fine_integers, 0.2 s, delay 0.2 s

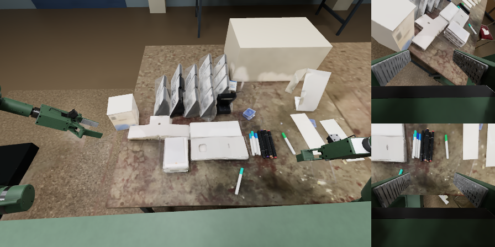R 361 -445 215, 29 -2 -96, -2 -100 2, 85. L 555 354 161, 12 -68 -73, -82 -48 32, 85. Base. Head -2 54. Camera 115 2 790, 59 -2 -81, -5 -100 -1
36058,-44452,21493,30873,-255,4593,8520,55535,35417,16137,22123,-10931,5818,8520,0,0,0,-329,9480

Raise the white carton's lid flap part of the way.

36056,-44451,21493,30874,-255,4592,8520,58592,35781,17951,20604,-10676,7946,8520,-18,-17,5,-317,9466
